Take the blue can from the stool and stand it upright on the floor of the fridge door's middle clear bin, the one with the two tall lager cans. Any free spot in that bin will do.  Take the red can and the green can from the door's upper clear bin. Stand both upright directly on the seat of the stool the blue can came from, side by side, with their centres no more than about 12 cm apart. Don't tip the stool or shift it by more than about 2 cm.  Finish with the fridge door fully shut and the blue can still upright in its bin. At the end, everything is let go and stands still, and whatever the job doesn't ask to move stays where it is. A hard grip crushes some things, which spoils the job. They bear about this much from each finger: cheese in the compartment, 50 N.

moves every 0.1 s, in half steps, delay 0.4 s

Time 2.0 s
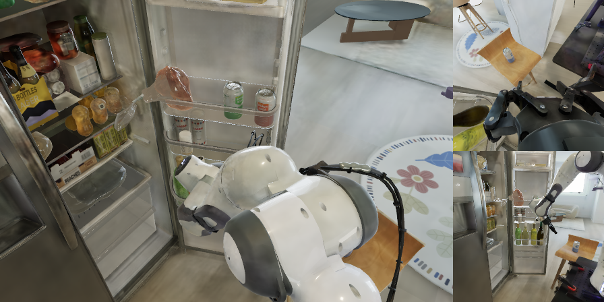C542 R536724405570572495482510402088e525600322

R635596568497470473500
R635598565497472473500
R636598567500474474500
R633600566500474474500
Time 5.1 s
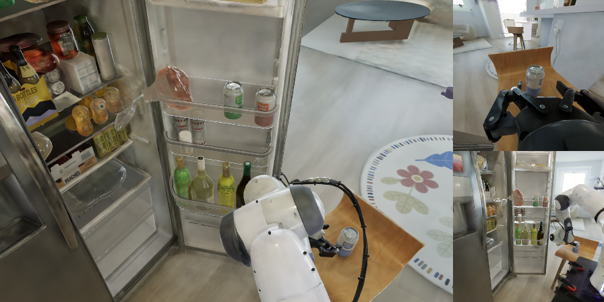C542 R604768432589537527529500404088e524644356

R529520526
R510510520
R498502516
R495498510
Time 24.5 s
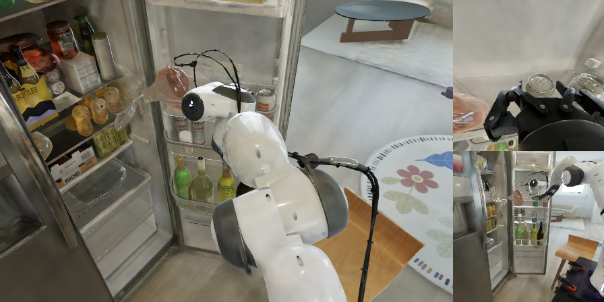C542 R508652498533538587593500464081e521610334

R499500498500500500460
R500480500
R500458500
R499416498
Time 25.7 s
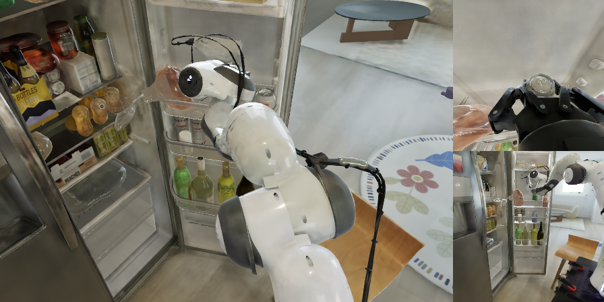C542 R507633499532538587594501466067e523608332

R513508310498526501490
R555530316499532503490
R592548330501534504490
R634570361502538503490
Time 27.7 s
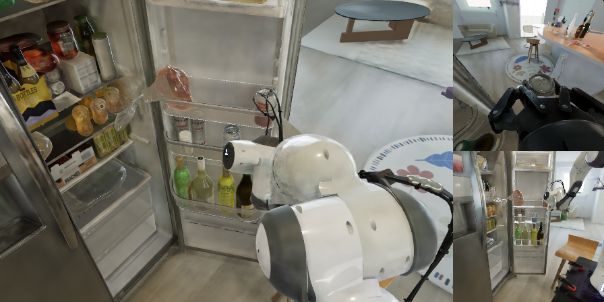C542 R574683440581543541546497411067e537593313

R618624473505514497490
R618624476507514496490
R618622480507512496490
R617622486507512496490
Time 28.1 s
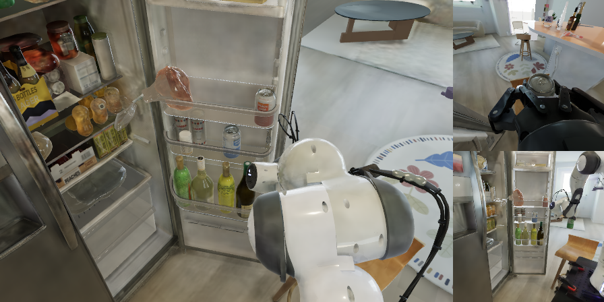C542 R592703434584544532537497407067e535598323

R619624489507512496490
R608632494507510496490
R597640499507508493490
R573644505507504493490
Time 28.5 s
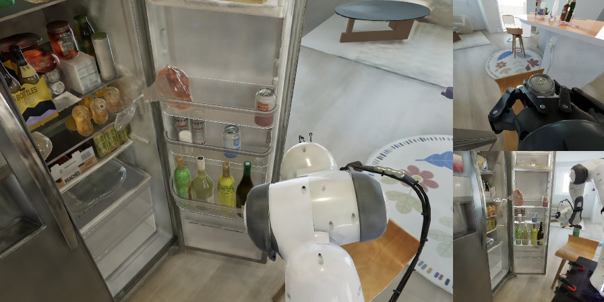C542 R609726427586546524529496404067e535609336

R554646513507502493490
R534622519507500493490
R522598524508498495490
R515564526508496495490
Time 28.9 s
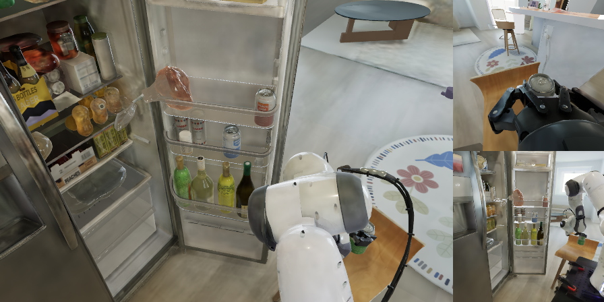C542 R625748422587546517521495402067e537624349

R512540526508498495490
R512516523508498495490
R513502520508498495490
R511500514508500497490
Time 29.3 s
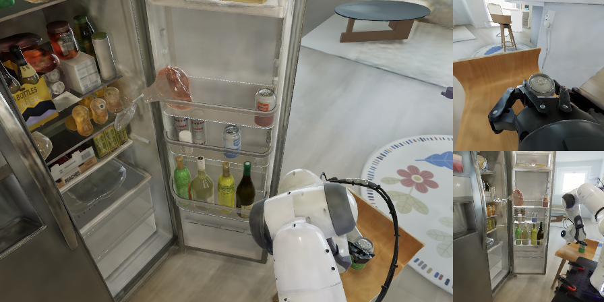C542 R628770421587546515520495402067e539642358

R511504510508500497490
R510504508506500498490
R509504506506500498490
R506504506506500498490
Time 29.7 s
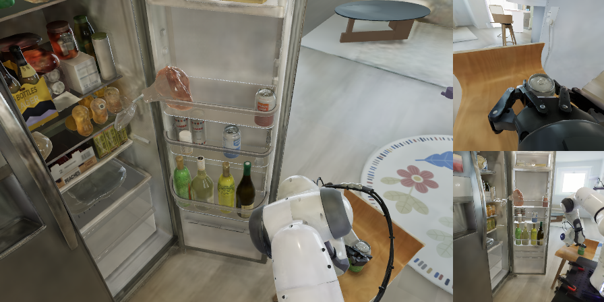C542 R629775423588545517521495402067e539648360

R506504506506500498490
R505504504506500498490
R505504504506500498490
R505504504506500498490
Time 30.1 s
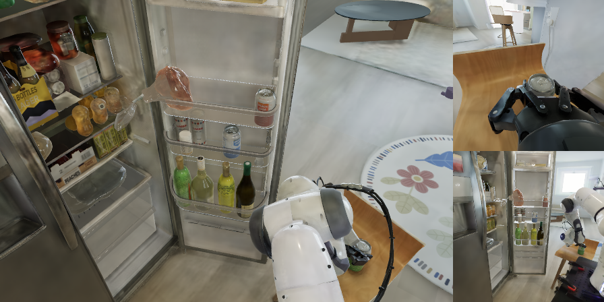C542 R629775424588544517521495402067e539648360

R507504503506500498490
R505502504506500498521
R506502506506500498521
R508500505506500498521
R507498503506500498515
R493484500506500498507
R476470496506500498500
R447444492506500498500
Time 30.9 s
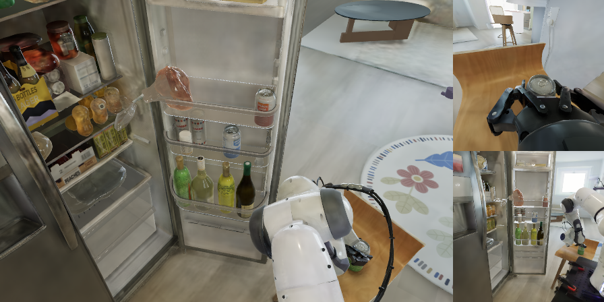C542 R629776424588544517521495402076e539649360

R421420482506502498500
R397388474506502498500
R386366467
R383344471503500498500
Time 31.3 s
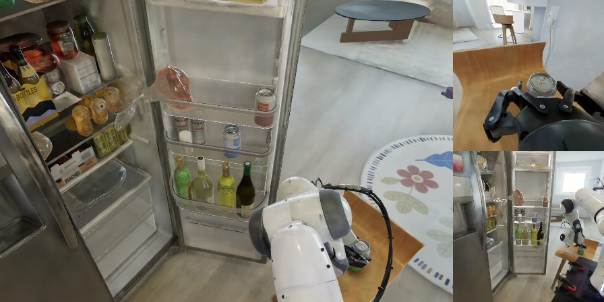C542 R627776425588544518522495403088e537647359

R387332476501496497500
R394326483499494498500
R398326485499494498500
R400328486499494498500
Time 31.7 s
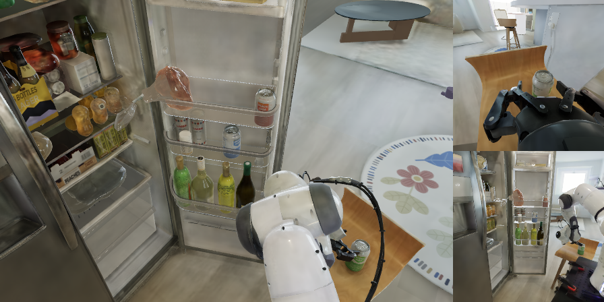C542 R614766426588544520523498403088e531639356

R401330488499492498500
R400334489499492498500
R400336489500492500500
R401338490500492500500
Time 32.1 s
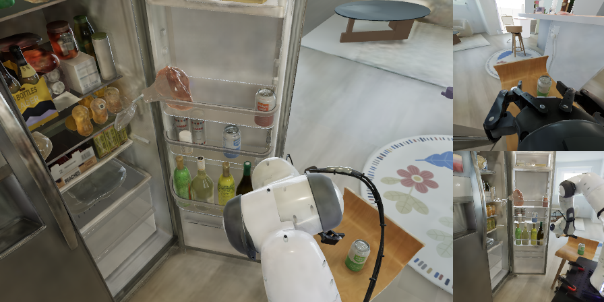C542 R597745430587542525528499404088e525622346

R404340491499490498500
R405344493501490497500
R406346494501490497500
R405350500501492497500
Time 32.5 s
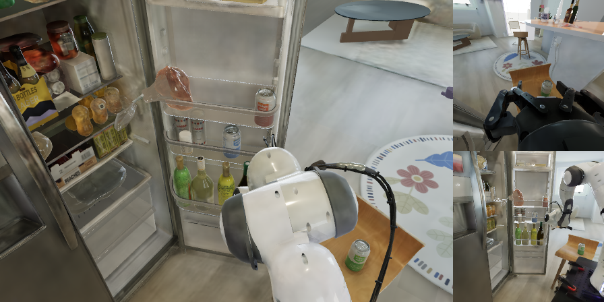C542 R579719436586541531534500406088e525608332

R406350509501492497500
R406350516501492497500
R407350522501492497500
R408352527501492497500
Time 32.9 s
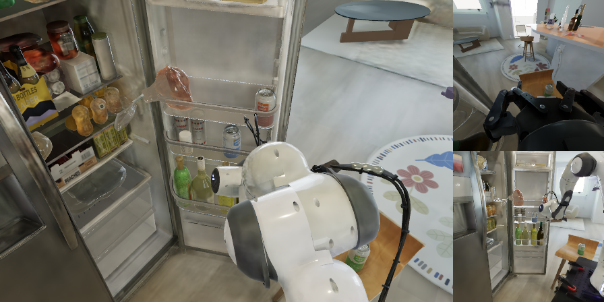C542 R563698439584540537540500409088e527599322

R407354529502492496500
R406358535502494496500
R405360538501494494500
R410368542501496494500
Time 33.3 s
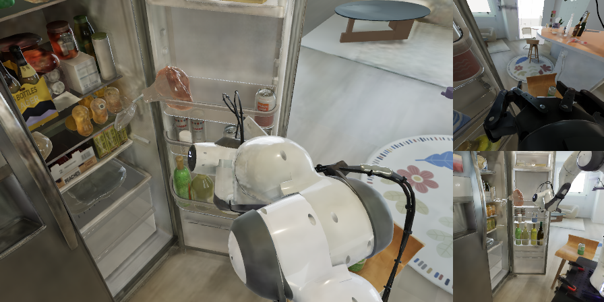C542 R547677445581540542546500411088e528596316

R413378547501496494500
R426406570
R436428592501502494500
R452458603503504493500
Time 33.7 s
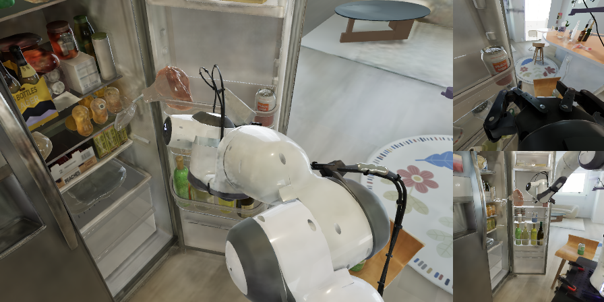C542 R533659450579540547551501414088e526596314

R465478608503506493500
R481490589503508493500
R489492567503508493500
R495488539501506494500
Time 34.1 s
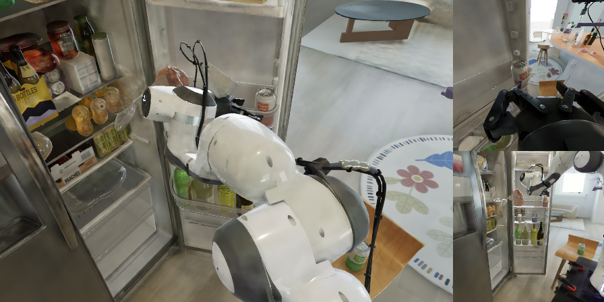C542 R520644460576540551555501416088e521599318

R498484518502506496500
R501482504501506497500
R504482495502506499500
R506484494502506499500
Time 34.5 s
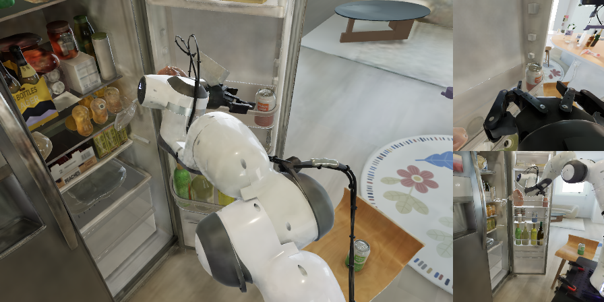C542 R517645472577539551555500416088e515609329

R507486493501506497500
R506490494
R502494496
hold
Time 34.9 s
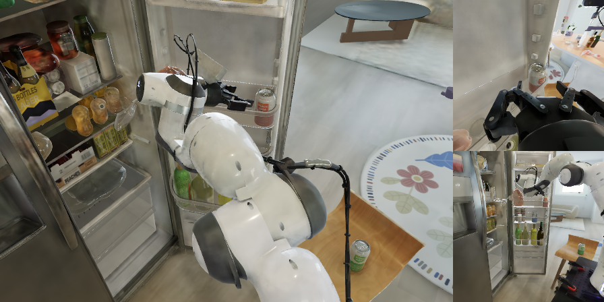C542 R516644474578538550554500416088e513612331

hold
hold
hold
hold
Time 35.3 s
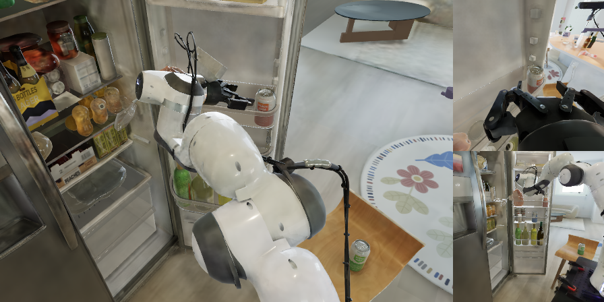C542 R517643474579538549553500415088e513612331

hold
R518506510
R536516519
R562528536
R579538551
R585542557
R583542558
R565534548
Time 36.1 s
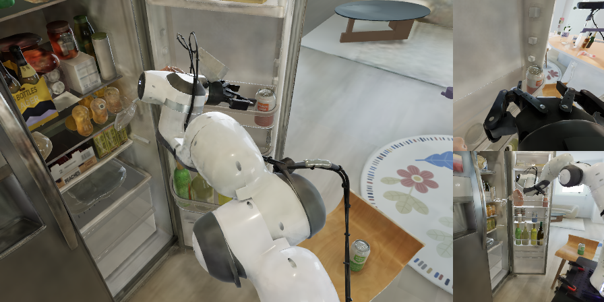C542 R519644474580538547551499414088e514613332

R547524539
R520510527
R504502517503494501500
R493496512503494501500
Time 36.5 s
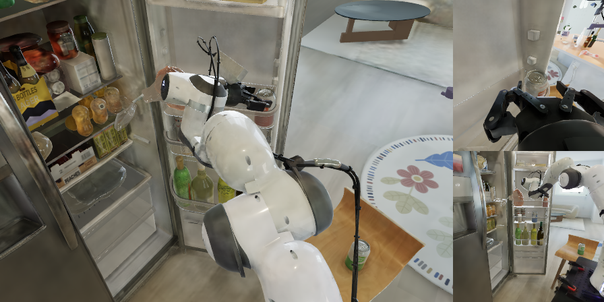C542 R533650482580538547551499414088e517615336

R494496509
R495496508
R495498508
R496498505502498499460
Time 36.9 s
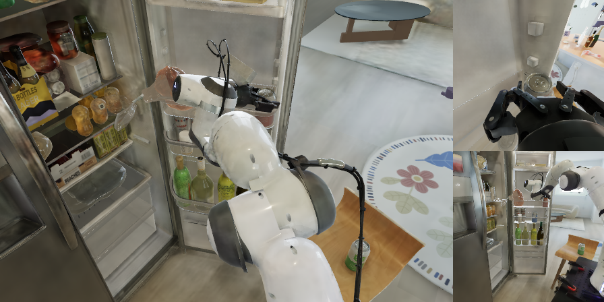C542 R538653485580538547551499414088e519616339

R498498501502498499460
R497500499502500499460
R498500497502500499460
R498502497500500500460
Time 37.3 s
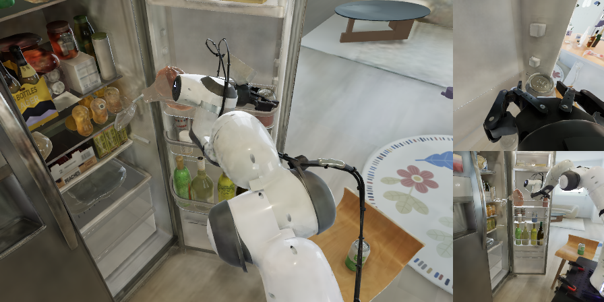C542 R537652486579538548552500415087e519616339

R499502496500500500460
R501502497500500500460
R501504497
R501502497
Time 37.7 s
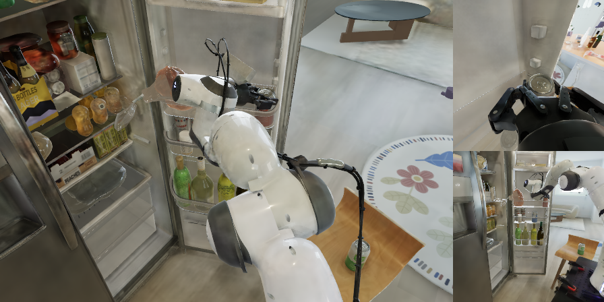C542 R537652486579537549553500415067e519616339

R501504497
R501504497
R501504497
R501504497
R501504497
R501504497
R501504497
R501504497
R501504497
R501504497
R501504497
R489486502498498504490
R479470509495496508490
R460436519492492513490
R443402530489486517490
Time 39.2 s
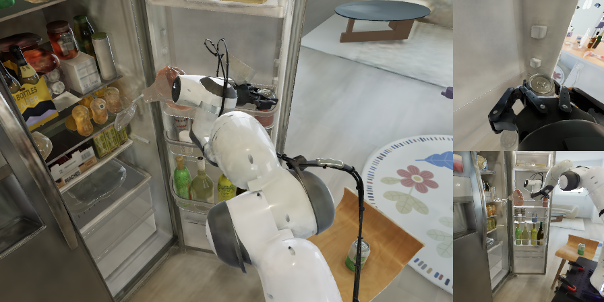C542 R537652486579537549553500415067e519616339

R449362531490474511490
R465336527494466506490
R484348513497466502490
R496366498497468502490
R497406462497478502490
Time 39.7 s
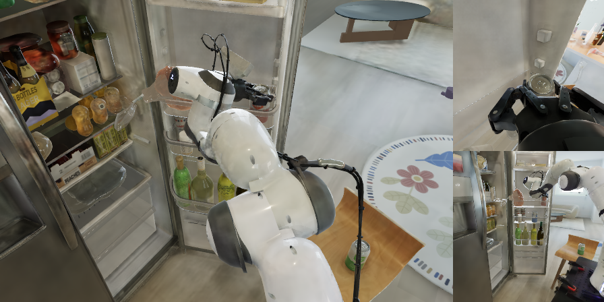C542 R531647487574543551557501418067e519616338

R493442431497486502490
R487470384497490499490
R483480349499494498490
R504502338500500500490
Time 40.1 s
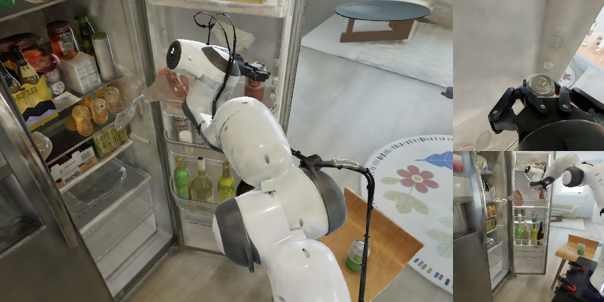C542 R527630489566544561568501426067e522611335

R532520336501506502490
R577548362501512502490
R609568389502518499490
R629584416502522499490
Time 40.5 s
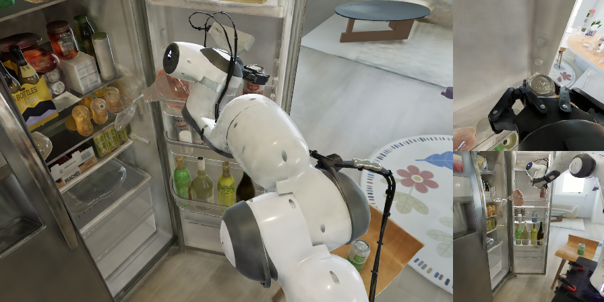C542 R524628476563545563570500429067e526601324

R637588435503524498490
R632590450504522499490
R626588463506520498490
R621586474507518500490
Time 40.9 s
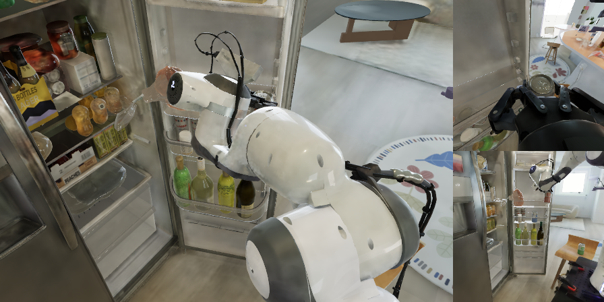C542 R532641457567547558566499425067e534592310

R618586480507516500490
R618588490507516500490
R616594499506516498490
R614600510505514497490
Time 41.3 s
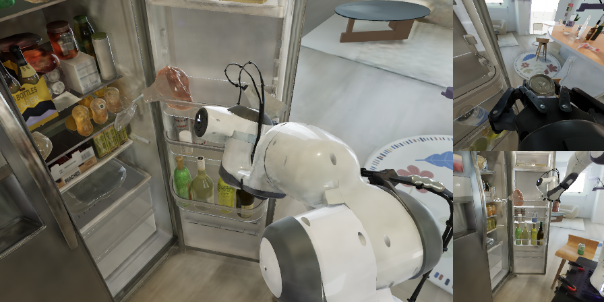C542 R552662447574548548556498417067e538591308

R612604518505514497490
R610606526505512497490
R609608532505512497490
R607610540506510494490
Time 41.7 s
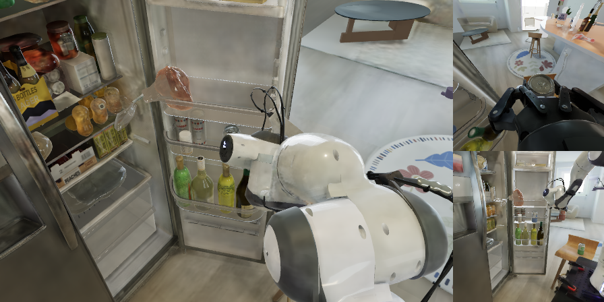C542 R569682440577549541548498412067e539592311

R608614545506510494490
R607614555506508494490
R609616561506506494490
R607620566507506493490
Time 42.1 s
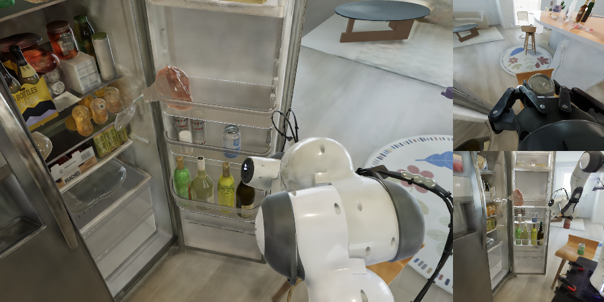C542 R584705437578551535542498409067e538597322

R606624567506504491490
R595632569506504491490
R586640570506502491490
R566638572506500491490
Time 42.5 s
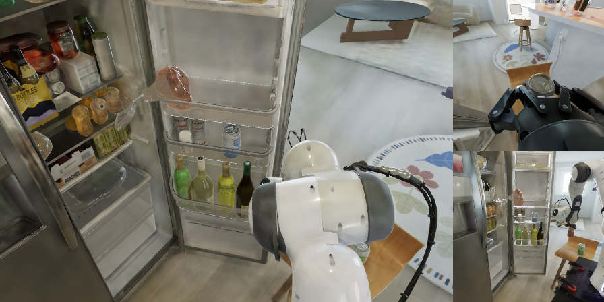C542 R599730434579554529536497407067e536610337

R551636572507496493490
R532614572507494493490
R524590570507494493490
R517560567507494493490
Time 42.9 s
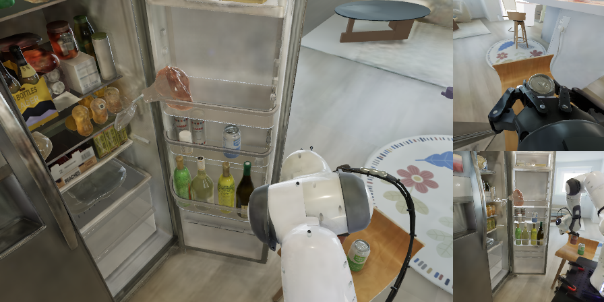C542 R610750434581554525532497405067e537624349

R515540567508494495490
R514520562508496495490
R515510560507496496490
R513508553507496496490
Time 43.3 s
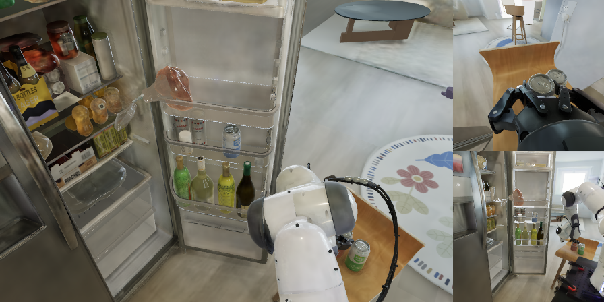C542 R613770435581553525531496405067e538640357

R513512549505496497490
R509512547505496497490
R508512545505496497490
R507512543505496497490
